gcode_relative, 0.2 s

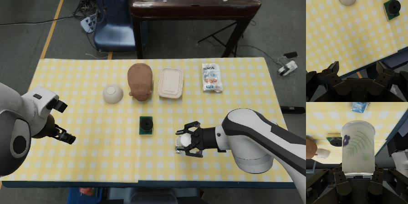R 349 -146 180, 6 81 -58, -100 6 -1, 50. L 365 269 310, 1 0 -100, -46 -89 -1, 85. Camera 234 -42 864, 39 0 -92, -3 -100 -1

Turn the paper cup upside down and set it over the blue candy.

T1 G91 G1 X0.3 Y4.2 Z-26.9 A0.0 B0.2 C0.2 S49.6
T2 G91 G1 X0.0 Y0.0 Z0.0 A0.0 B0.0 C0.0 S84.9
